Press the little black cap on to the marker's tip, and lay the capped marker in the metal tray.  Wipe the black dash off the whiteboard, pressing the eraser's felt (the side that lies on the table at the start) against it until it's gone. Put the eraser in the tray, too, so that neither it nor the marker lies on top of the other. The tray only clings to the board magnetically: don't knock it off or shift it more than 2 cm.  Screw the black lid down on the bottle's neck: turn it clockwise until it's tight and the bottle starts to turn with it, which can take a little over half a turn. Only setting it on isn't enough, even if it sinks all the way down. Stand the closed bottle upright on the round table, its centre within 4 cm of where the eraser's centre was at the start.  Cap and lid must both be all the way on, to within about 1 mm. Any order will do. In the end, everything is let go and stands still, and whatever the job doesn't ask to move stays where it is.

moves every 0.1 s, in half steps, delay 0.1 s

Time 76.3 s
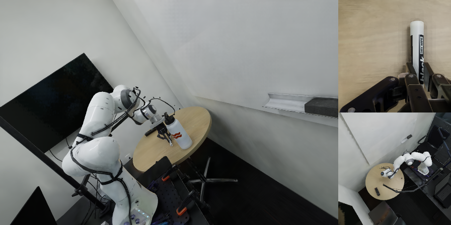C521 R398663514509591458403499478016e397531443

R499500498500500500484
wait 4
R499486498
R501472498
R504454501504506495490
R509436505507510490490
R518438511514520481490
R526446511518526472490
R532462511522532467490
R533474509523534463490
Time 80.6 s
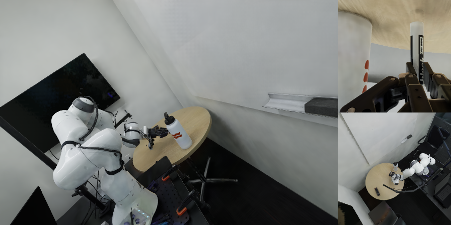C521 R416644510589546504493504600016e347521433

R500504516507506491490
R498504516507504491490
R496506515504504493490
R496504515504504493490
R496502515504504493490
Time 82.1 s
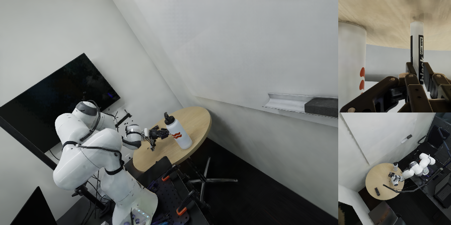C521 R416647512591542504495502600016e346527434

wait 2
R500502500
R499506502
R501510504
R501514504
R503518505
R503520505
R503520505
R503520505
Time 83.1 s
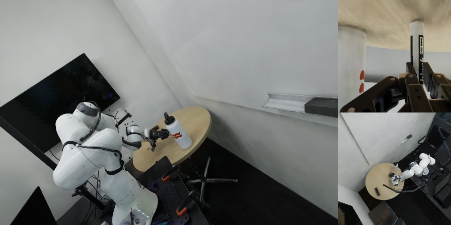C521 R416648513591542504495502600016e346528435

R504520507
R504522507
R500500500500500500490
hold
hold
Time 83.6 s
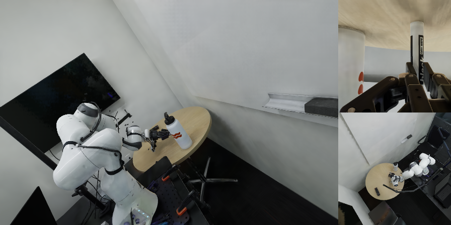C521 R416649513591541504495502600016e346529435

hold
R500500500500500500526
R500500500500500500526
R500500500500500500526
R500500500500500500518
R502500501500500500509
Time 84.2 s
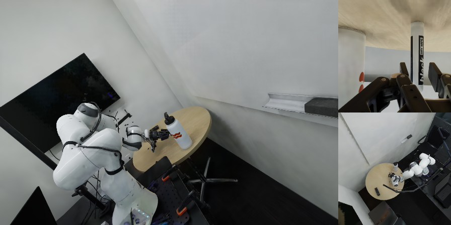C521 R416649513591541504495501600037e346529435

hold
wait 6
R487496501
R473490501
R446478493501502504500
R427466486502504507500
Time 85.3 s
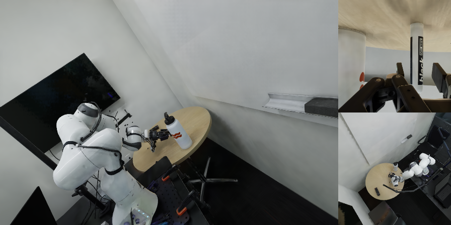C521 R413649513591541504495501600041e345528434

R432466483502504507500
R432452454504510514500
R436444426504514522500
R444440403503518526500
R452436391504518530500
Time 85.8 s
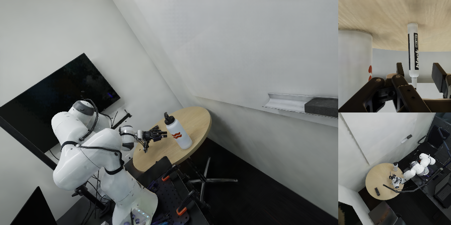C521 R401642509588548501500498600041e345519430

R460440391504518530500
R455460388503516532500
R446478387502514536500
R450494403502510532500
R444514410502508532500
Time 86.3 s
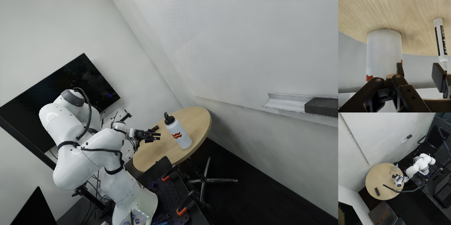C521 R393634494579561495510497599041e349503422

R441530415501506534500
R439540421502504532500
R437546422502504532500e502470469
R437548422501504534500e499474473
R438546426502504532500
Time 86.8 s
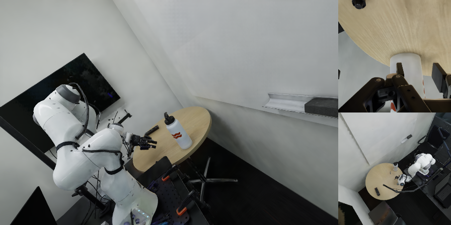C521 R382641483567574494512498599041e351496418

R456528442500504523500
R460524449500504521500
R463520454501504519500
R462522456501502519500
R466520457501502517500
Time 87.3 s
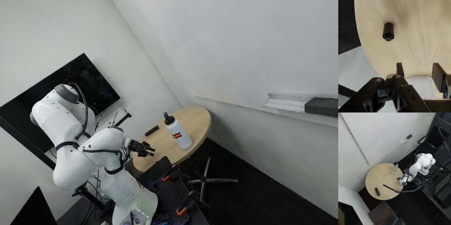C521 R375646476559580493512499599041e351495417

R473516461501504517500
R478512467502504515500
R483508470501504513500e492490483
R485506473501504511500e490490483
R485506473501504511500
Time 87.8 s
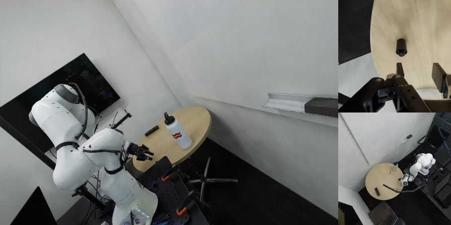C521 R371650472554584493512500599041e351495416

R486506475501502511500
R489504478502502509500
R495502482500500508500
R496498484500500506500
R497496487
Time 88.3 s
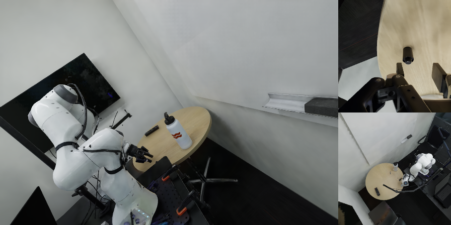C521 R369652470551586493513500599041e350495416

R499496487
R499496487
R499496487
R501496490
R502494494
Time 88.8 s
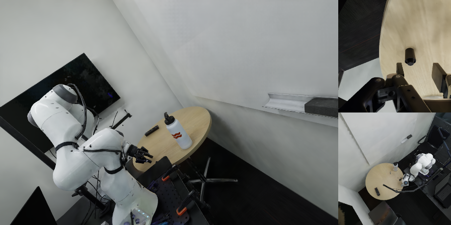C521 R368652469550586493513500599041e350494415

R501496496
hold
hold
hold
hold
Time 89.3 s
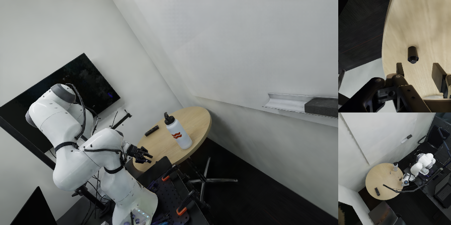C521 R368651468549587493513500599041e350493414

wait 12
R503512503500500500492
R510522503500500500492
R516536502500500500494
R520544503
R522544504
R517536507
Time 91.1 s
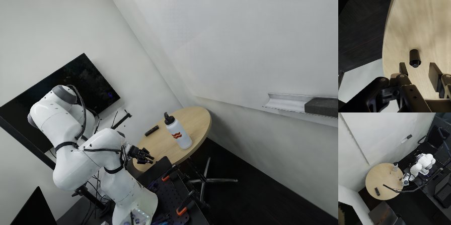C521 R370655467549587493513501599034e349496416

R515530506e481526515
R512524508e482524512
R513522506
R509518505
R507518504
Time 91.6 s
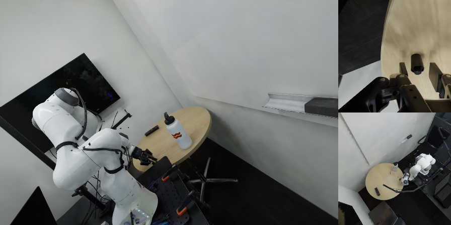C521 R372659467549587493514501599034e347499418

R508518502
R508516502
R506514502
R503510503
R501508504e484512500
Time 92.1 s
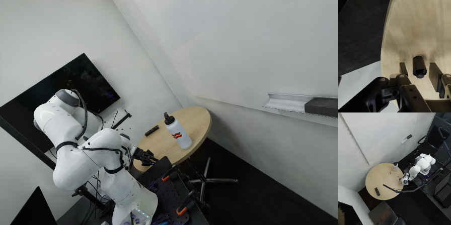C521 R374661467549587493514501599034e346501419

R501506504e484510498
R501504504
R501504504
R501504502
hold
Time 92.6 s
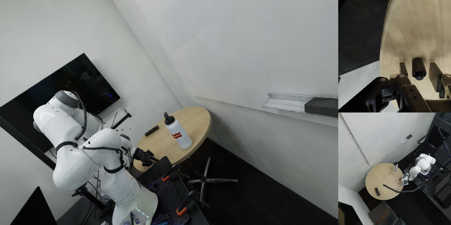C521 R374662467549587493513500599034e344502419

hold
hold
hold
hold
hold
R498498499500500500466
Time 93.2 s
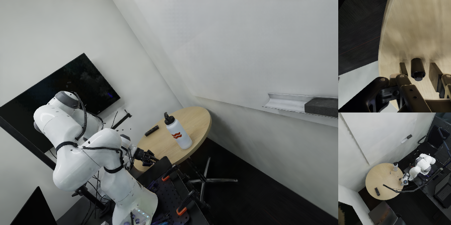C521 R374662467549587493513500599034e344502419

R498498499500500500466
R498498499500500500468
R498498499500502500477
R500498500500502500483
R501498498500500500483
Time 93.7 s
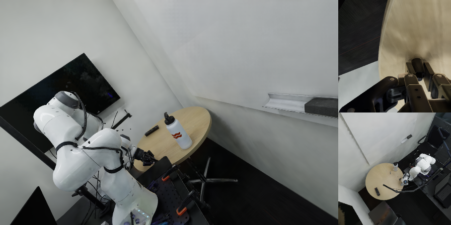C521 R374662467549587493513500599017e344502419

R501498498500500500483
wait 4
R501486498
R502472501
R513452514
R523436523499498504490
R541438540496498505490
R552446550495498509490
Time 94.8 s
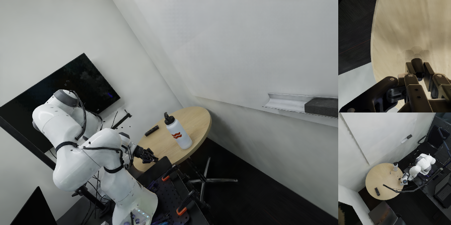C521 R375658471549587495512499599017e346500418

R555462549495500509490
R559472558495500509490
R557478564495500509490
R551482562495500509490
R549476562496500507490
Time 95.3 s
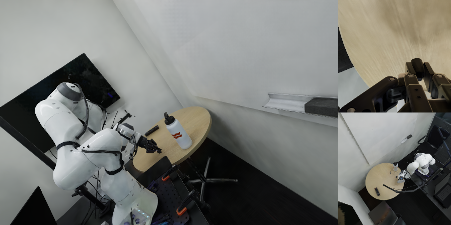C521 R386651482544590495511501599017e355496420

R552470560
R547468555
R554454561496502499490
R561440565497504495490
R569426571498504493490
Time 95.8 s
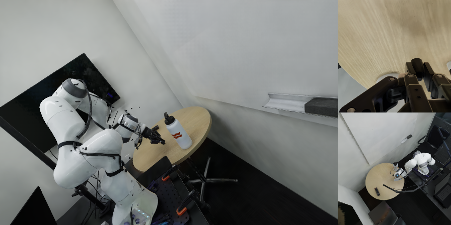C521 R398644495544590495511501599017e362496423

R577418574498504493490
R579416572498504493490
R580420570498504493490
R563444555497504495490
R547468540
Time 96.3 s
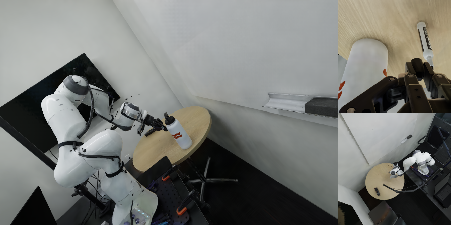C521 R413629509548588495512499599017e367495424

R530488525
R520500518497502497490
R513512512
R510522509
R510526507
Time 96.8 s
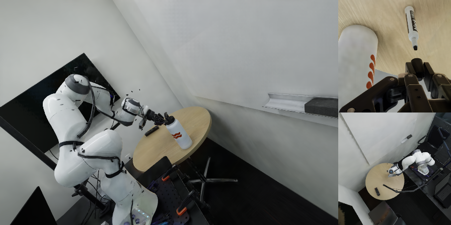C521 R416627512549587495513499599017e369496424

R509524507
R508522508
R506520508
R506516508
R504514507
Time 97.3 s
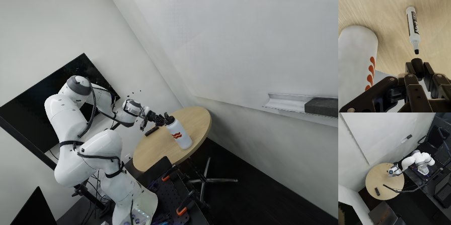C521 R417630512550587494512500599017e368497426

R504512507
R504510507
R504510507
R504510507
R505510505
R503508505
R499506502
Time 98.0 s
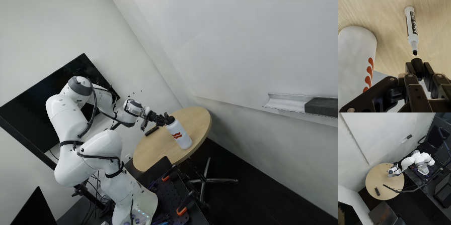C521 R417631513549587493513500599017e368499427

hold
hold
R499498498
R499496498
R501496496
R501498496
R499498498
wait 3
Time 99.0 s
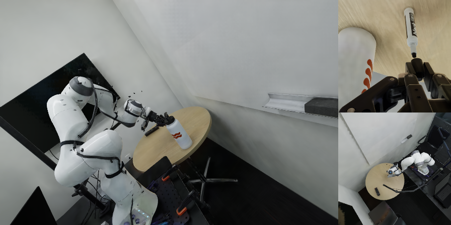C521 R417631513549587493513500599017e369499428

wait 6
R498500499
R498504501
R498506501
R499508502
R500514500
R502518501
R502524501
R504528501
R504532501
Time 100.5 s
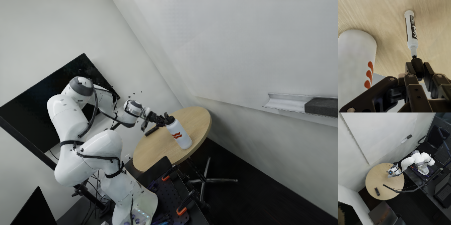C521 R416632513549587493514501599017e368500428

R505534504
R504534507
R506534510
R505534512
R506534514
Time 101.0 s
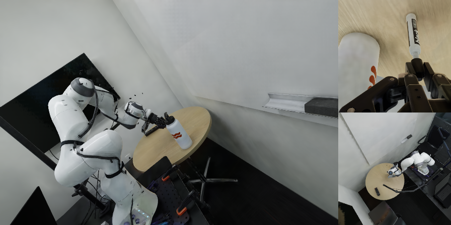C521 R416635512549586491514502599017e368501429

R506536514
R506536516
R506536516
R506536516
R506540514
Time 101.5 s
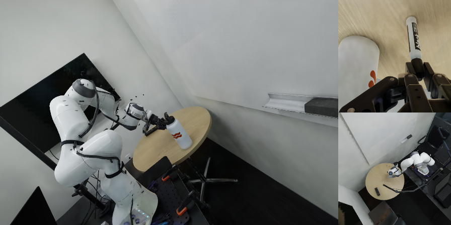C521 R416638512550586491514502599017e368503430

R506544514
R500500500500500500490
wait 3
R500486500
R500472500
R515448500496496501490
R530426498491492502490
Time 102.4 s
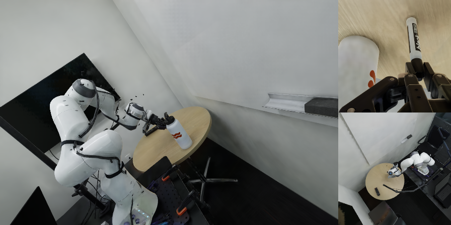C521 R416636512550586491515502599017e369502429

R557424497484486504490
R578432497478480506490
R584448498478480506490
R588462498475478508490
R585470499473476507490
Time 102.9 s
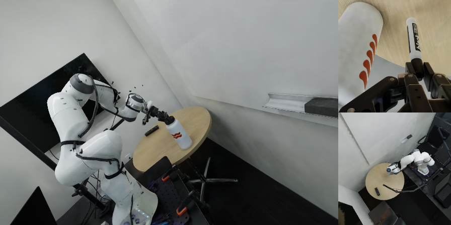C521 R427624511549586486508512599017e373497427

R581476502473476509490
R582476504473476509490
R585476507473476509490
R585478509473476507490
R589482510473476507490
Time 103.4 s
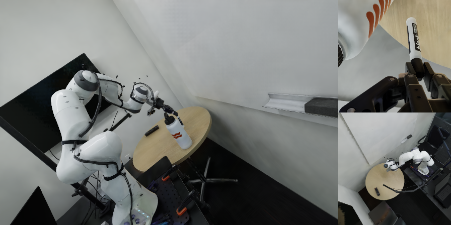C521 R444616510548585477494530595017e382498428

R590486513471474506490
R590488513471474506490
R592490507471476506490
R596490500471476506490
R586492497474478505490
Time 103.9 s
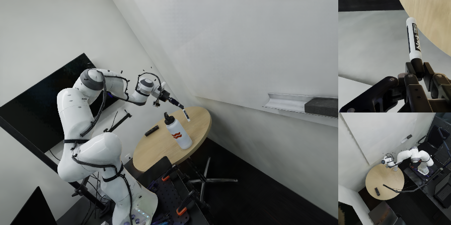C521 R460610508547582469480544587017e388500430

R580496481474480503490
R574498465475480501490
R568498459475482499490
R569498447476482497490
R570498435476482495490e522490489
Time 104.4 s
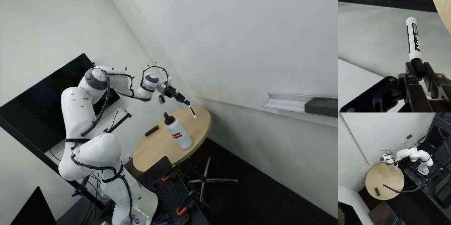C521 R471608503547580462473554580017e392502430

R568498428478482496490e521484485
R564496420478484498490
R559492417479484500490
R554488420479482500490
R554488418479482500490
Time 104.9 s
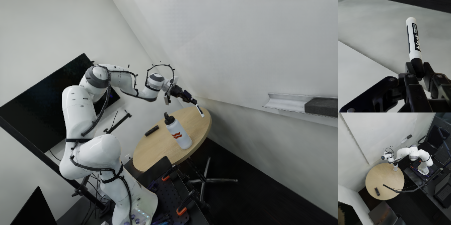C521 R483608490551573455469565570017e396501429

R557488416479482502490
R556490420481482503490
R558490419481482501490
R560492419481480501490
R557494423483480501490
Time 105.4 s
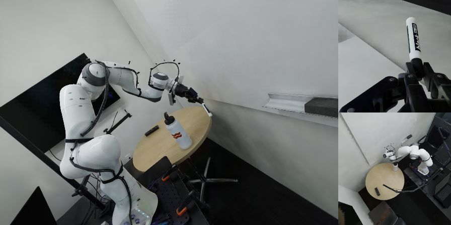C521 R494605473553566447466574558017e398497426

R557494423482480503490
R558494421482480503490
R556492424482480503490
R556492424482480503490
R556494424482480503490
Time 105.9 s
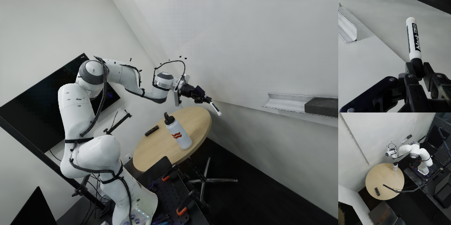C521 R503603460556560443463580547017e401495423

R554494426482480503490
R555494424482480503490
R555494424482480503490e520480472
R553494428482480505490e522482473
R554494426484480506490
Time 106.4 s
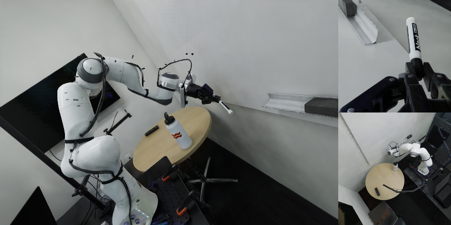C521 R513601445560552439461585534017e403494421

R554494426484480506490
R553494430484480506490
R553496428482480505490
R553496428481480507490
R551498429481482507490
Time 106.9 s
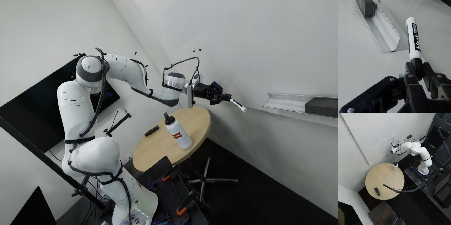C521 R525599429564544437458589520017e407493418

R553498430481482507490
R555498428481482507490
R555500430482482505490
R557502429480480505490
R557504429479480507490
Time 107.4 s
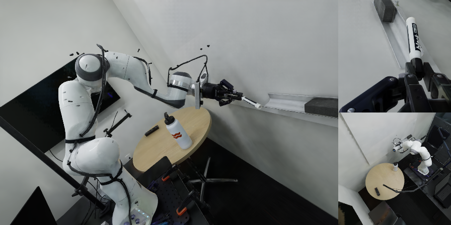C521 R534596414567537436457590507017e411492416

R557506431479482507490
R553508438481484507490
R547508451484484506490
R540510461486484506490e522510496
R533510470488486507490e519508497
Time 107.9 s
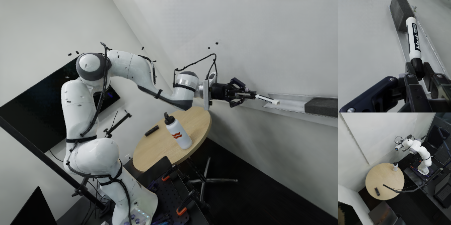C521 R542594403570531436457590496017e414493415

R527512477490488507490
R523512484492488506490
R522512489492488506490
R519512491492488506490
R520514489494490507490
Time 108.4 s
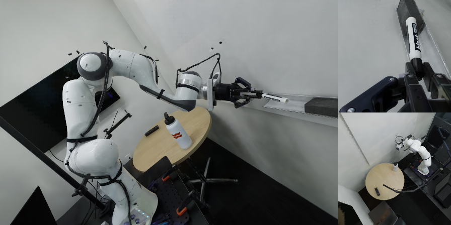C521 R546594398572528436457590491017e416494414

R520514487494490507490
R522514488494490507490
R519512493495490505490
R517512499496490505490
R513512504496490505490
